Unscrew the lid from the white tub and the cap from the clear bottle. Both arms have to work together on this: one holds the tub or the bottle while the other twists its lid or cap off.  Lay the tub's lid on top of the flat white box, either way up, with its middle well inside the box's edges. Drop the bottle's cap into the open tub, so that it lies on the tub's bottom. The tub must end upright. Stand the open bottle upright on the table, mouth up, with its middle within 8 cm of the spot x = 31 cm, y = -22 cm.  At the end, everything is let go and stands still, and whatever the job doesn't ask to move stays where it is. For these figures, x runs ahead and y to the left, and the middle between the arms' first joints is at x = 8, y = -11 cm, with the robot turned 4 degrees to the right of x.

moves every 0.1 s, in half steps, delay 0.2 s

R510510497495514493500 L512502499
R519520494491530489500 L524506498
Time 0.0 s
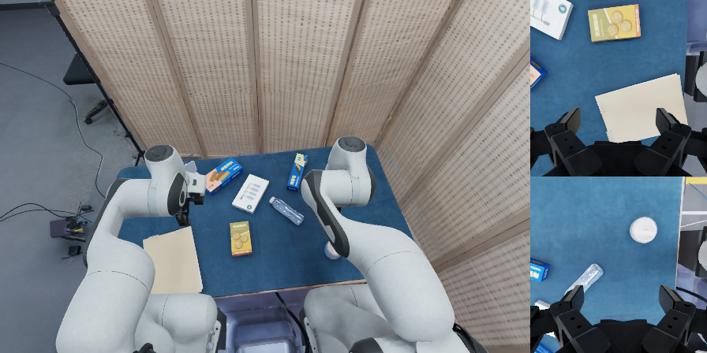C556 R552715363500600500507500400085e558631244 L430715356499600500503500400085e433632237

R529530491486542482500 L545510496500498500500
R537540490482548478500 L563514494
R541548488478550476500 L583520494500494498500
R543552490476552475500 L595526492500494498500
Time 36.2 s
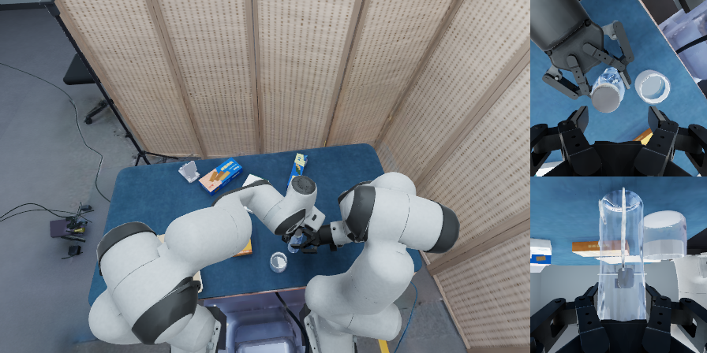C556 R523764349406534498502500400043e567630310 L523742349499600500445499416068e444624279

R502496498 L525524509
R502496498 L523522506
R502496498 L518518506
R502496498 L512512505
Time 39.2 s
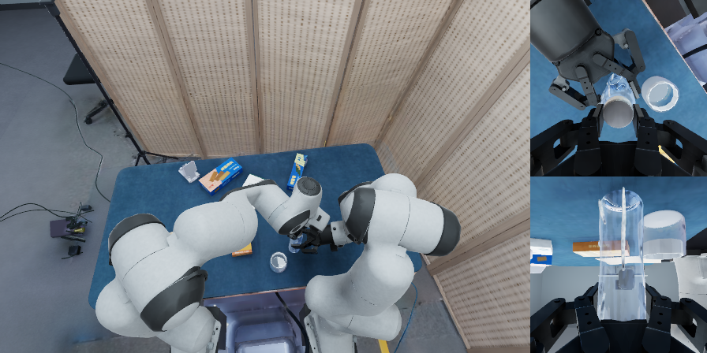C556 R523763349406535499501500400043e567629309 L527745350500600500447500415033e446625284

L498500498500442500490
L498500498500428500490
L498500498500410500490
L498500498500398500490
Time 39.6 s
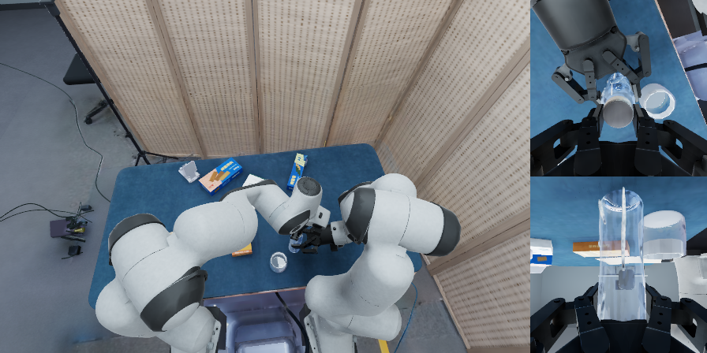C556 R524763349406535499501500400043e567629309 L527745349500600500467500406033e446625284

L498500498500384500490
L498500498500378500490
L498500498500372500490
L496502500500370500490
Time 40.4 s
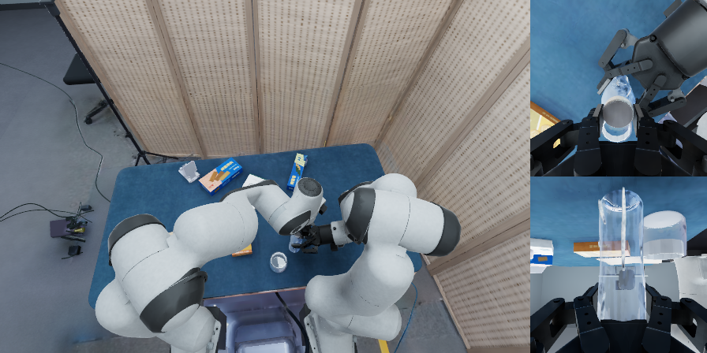C556 R524763349406535499501500400043e567629309 L528744349500600501578501437033e446625283

L494482501498480500490
L494470501496490500490
L496456502496494500490
L496448502
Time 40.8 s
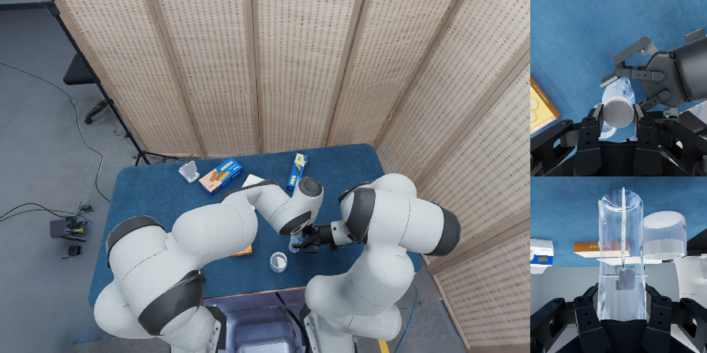C556 R524763349406535499501500400043e567629309 L528743349500600501592501461033e446625282

L498460500
L500476498494498497490
L502490496494498495490
L502500496492498495490
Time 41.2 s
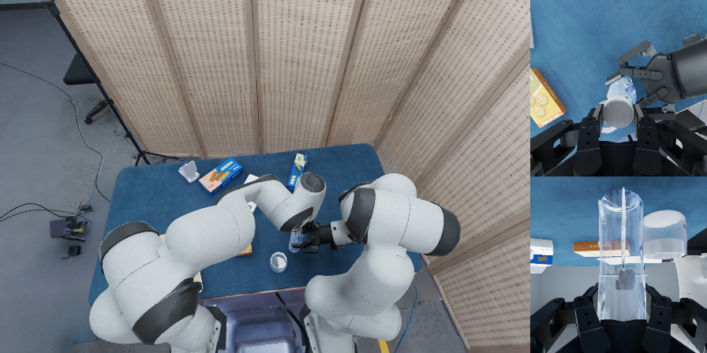C556 R524763349406535499501500400043e567629309 L527736350498600503592503462033e444624279

L504502496492498495490
L504502496492498495490
L502502496494500497490
hold
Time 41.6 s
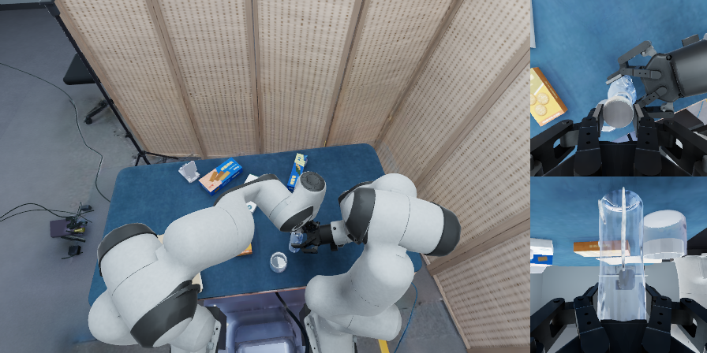C556 R524763349406535499501500400043e567629309 L527736349498600502593502463033e444624278

hold
hold
hold
hold
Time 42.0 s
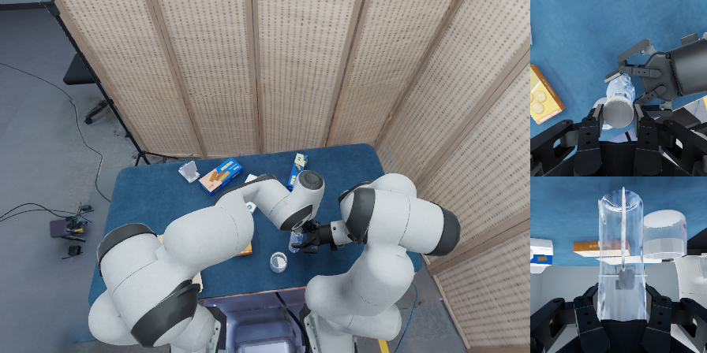C556 R524763349406535499501500400043e567629309 L527736349499600500593501463033e444624278

hold
L489500489
L476500475500502500490
L454498457500504500490
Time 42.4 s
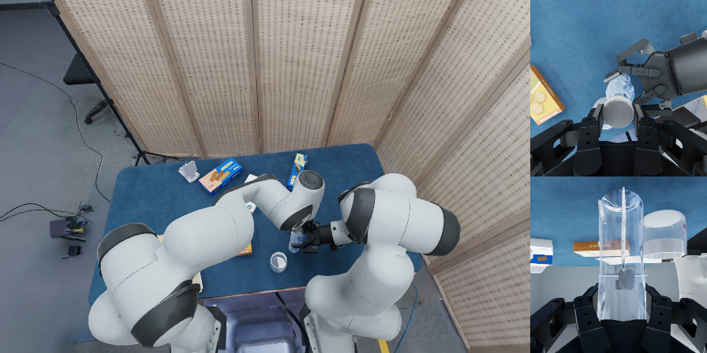C556 R523763349406535499501500400043e567629309 L527736349499600500593501462033e444624278

L434496439502506500490
L430494441504506500490
L422506436506506501490
L420520434508506501490
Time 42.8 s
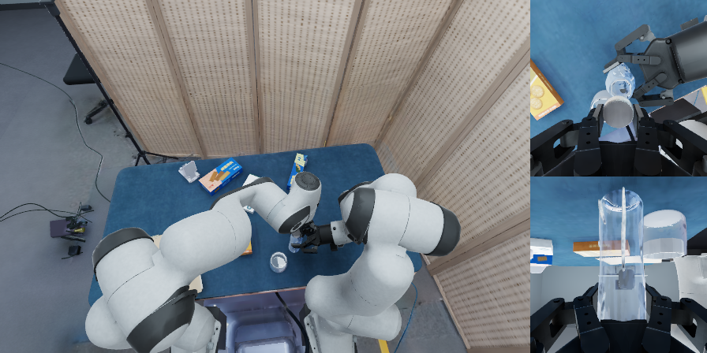C556 R523763349406535499501500400043e567629309 L524736344500600496592499460033e442624275

L424530436508506499490
L439554452508506499490
L455574469508506497490
L470584483506506497490
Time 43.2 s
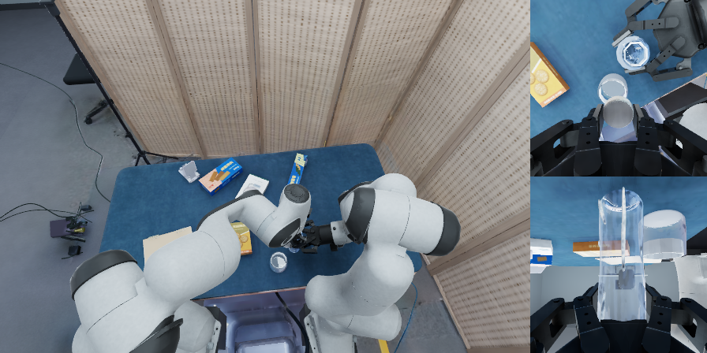C556 R523763349406535498501499400043e567629309 L514739335498600497590501457033e438624265

R500502500 L481594488504506496490
R500504500 L493602491502508496490
R500506500 L501604494500508496490
R500508500 L502610496500506498490
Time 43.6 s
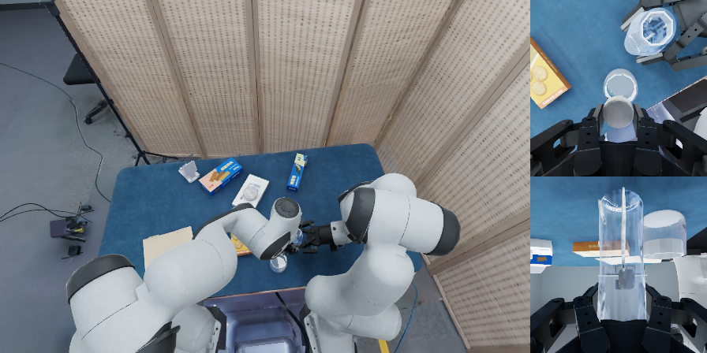C556 R523763349406535498501499400043e567629309 L510749333498600499589501454033e438624264

R500510500 L502612500
R502512502 L500600504
R502512504 L500586504
R502510504 L502558502
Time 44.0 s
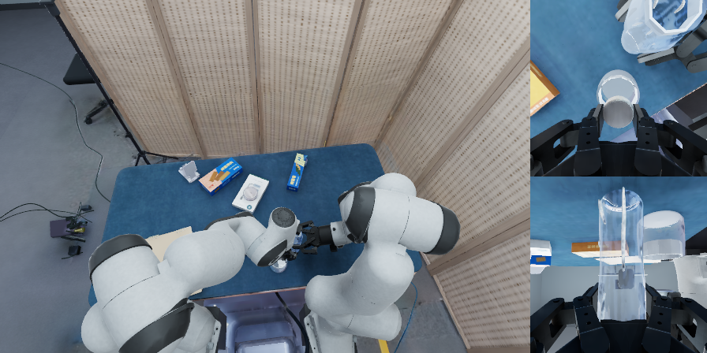C556 R523764349406535498502499400043e567630310 L510762332500600499588499452033e443624273

R501508506 L502538500
R503506506 L504520500
R503506506 L504512502
R504506504500500498540 L504510502506500501523
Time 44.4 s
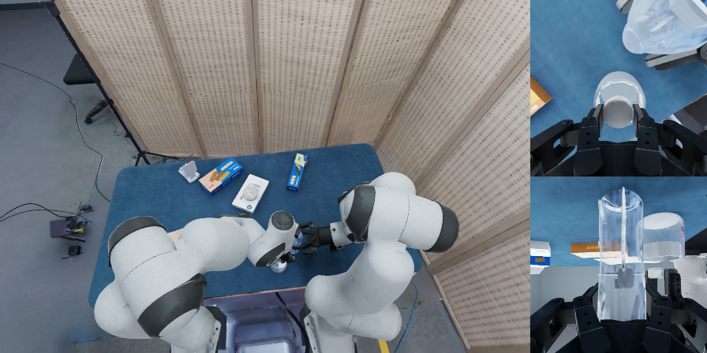C556 R523764349406534498502499400043e567630311 L510770332500600497587499452033e446625282

R502506504500500498540 L504510502506500501523
R502506502500500498540 L502510500504500500523
R502504502500500498534 L500510498502500500516
R502504500500500500523 L495488493
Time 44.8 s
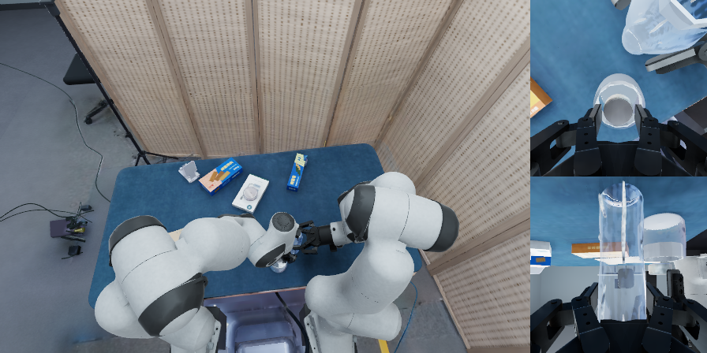C556 R523765349406534498502499400062e568630311 L510770333500600499587500452052e447625283

R500502500500500500512 L489466489
R514496499 L484434484
R530490501 L478406480
R538488500 L478392478
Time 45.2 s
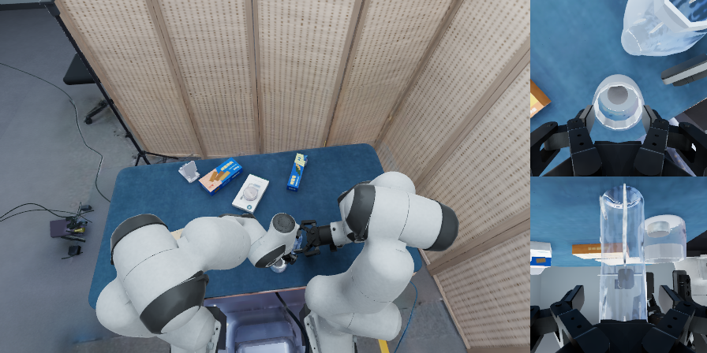C556 R523765349406534498502499400085e568631312 L510770333500600499588500452055e446625282

R557476498 L478378476
R567462497 L479374474
R575450498 L477376472
R581424498 L479368470500504496500
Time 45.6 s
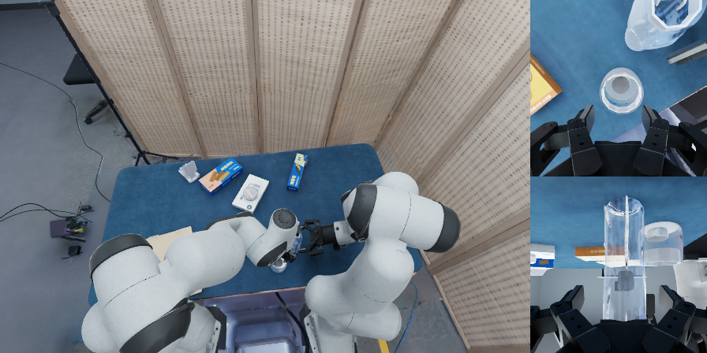C556 R528765350407536498502500400085e569631311 L508759331498600500588502453055e441624270

R581402498 L481360466499504494500
R567392497 L488368465497504492500
R553392493 L493378465495504489500
R529414489 L499414466495506489500
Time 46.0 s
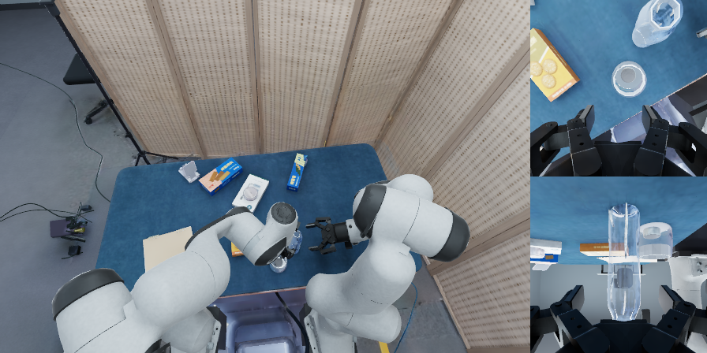C556 R539760351406534498503501400085e571630308 L505744331495600502589505454055e433625256

R514438485 L503444468493506491500
R504458482 L507468469493506491500
R498470478 L507478469491506491500
R498474478494500499500 L509480471491506491500
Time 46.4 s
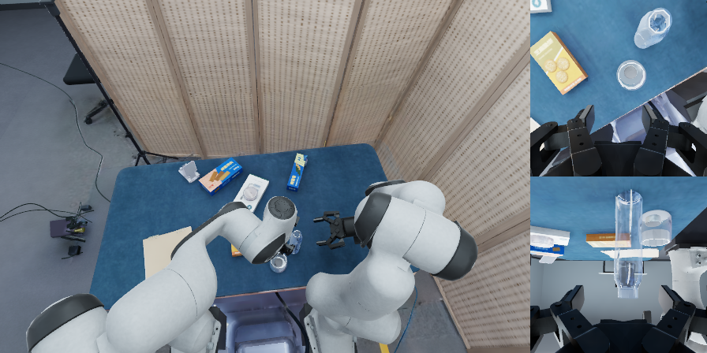C556 R545751353406535499502502400085e570627301 L503733330495600504589506454055e428627248

R498474478494500499500 L509480471491506491500
R500476482 L507478475493506491500
R499478486 L504480482497504494500
R499484492 L501486490
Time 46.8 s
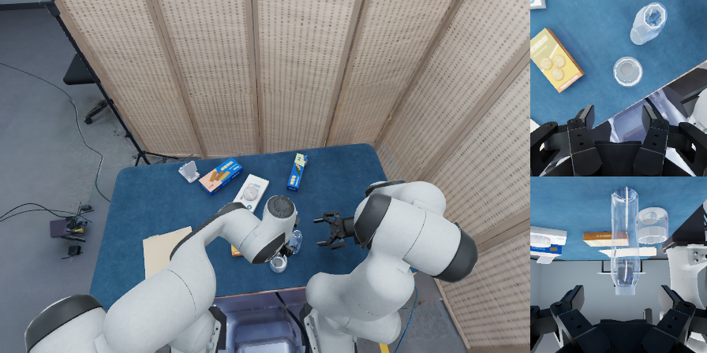C556 R545750351406534497503500400085e569627299 L504733328497600501588503453055e427627247

R498490496 L500494496
hold
L498508502
R500506502 L498508502
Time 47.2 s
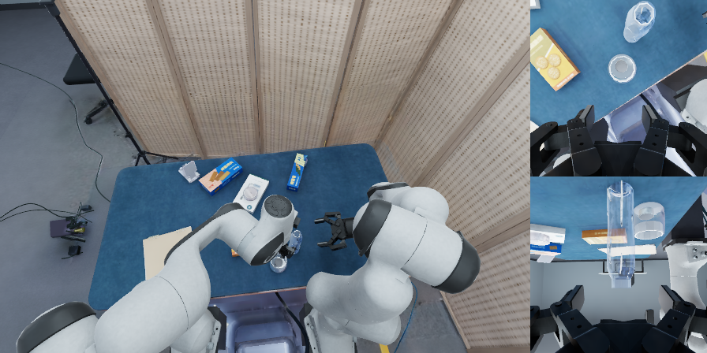C556 R545747349406535498502500400085e567625295 L505730326500600500588500452055e425628245

R502508504 L498508502
R502508504 L498508502
R502508504 L498508502
R502508504 L500506502
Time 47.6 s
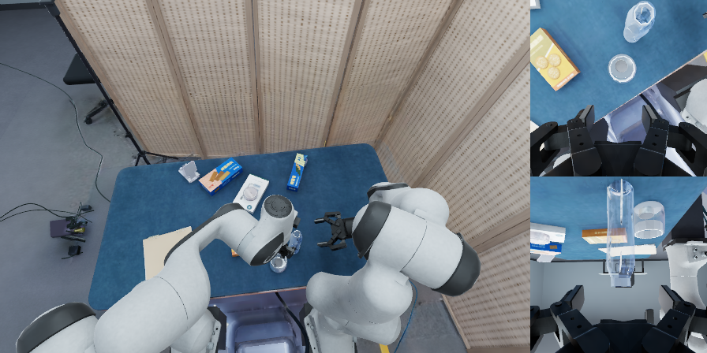C556 R544746349406535499501500400085e567625294 L504730326500600500588500452055e425629245

R502508504 L502504502
R502508504 L504502504
R502508504 L504502504
R504508504 L504502504
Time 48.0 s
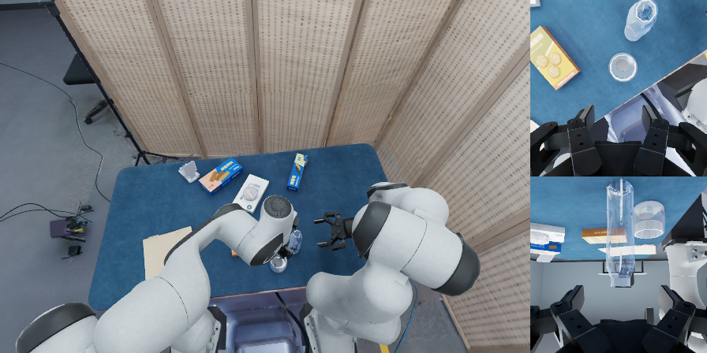C556 R544746349406535498502500400085e567625294 L504730326499600500588501452055e425629245

R504508504 L504502504
R504506504 L504502504
R504502504 L504502504
R502500504 L502502502
hold
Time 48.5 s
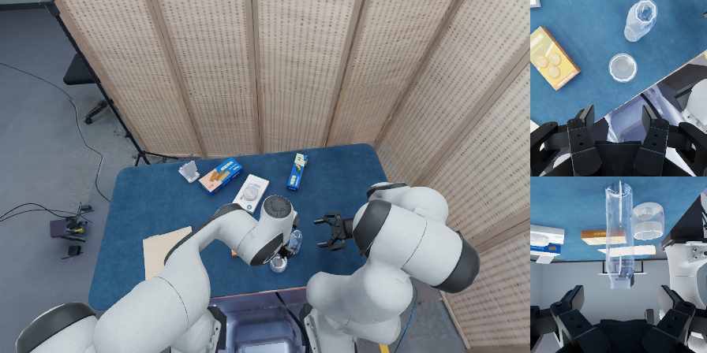C556 R544747349406535498502499400085e567625295 L504730326499600500588500452055e425629245

hold
hold
hold
hold
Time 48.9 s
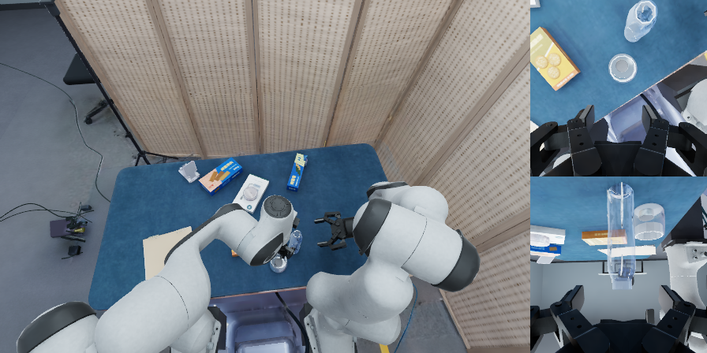C556 R545748350406535498502499400085e568625296 L504731326499600500588500452055e425628245

hold
hold
hold
hold
hold
